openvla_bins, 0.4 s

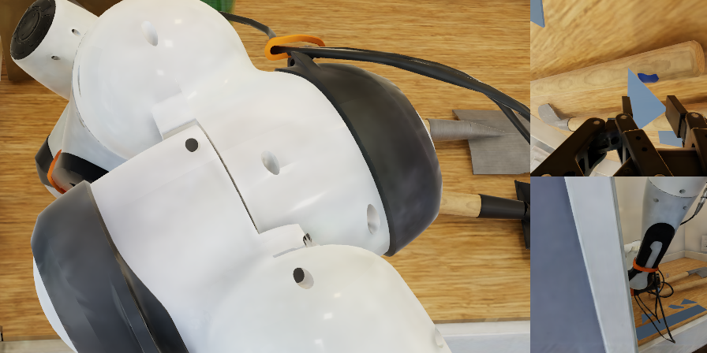R -40 -31 1091, 53 32 79, -75 -26 61, 37. Camera 870, 14 -63 -77

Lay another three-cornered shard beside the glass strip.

116 127 128 128 128 128 0
